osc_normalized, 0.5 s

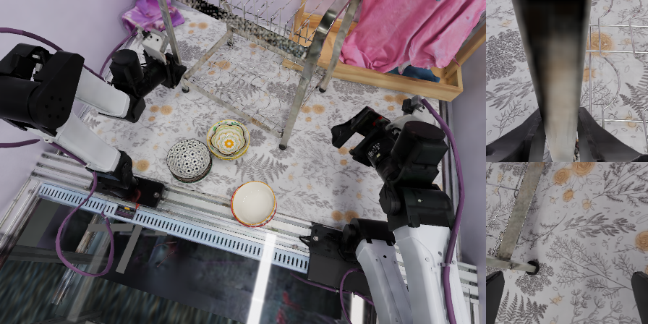R 226 -233 172, 86 25 -45, 3 -90 -43, 92. L 378 274 110, 95 -28 -16, -29 -96 -1, 21. Camera -135 -64 705, 39 11 -91, 26 -96 0

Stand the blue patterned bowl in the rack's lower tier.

[0.000, 0.000, 0.000, 0.000, 0.000, 0.000, -0.99, 0.000, -0.011, 0.006, -0.003, 0.000, -0.013, -0.10]
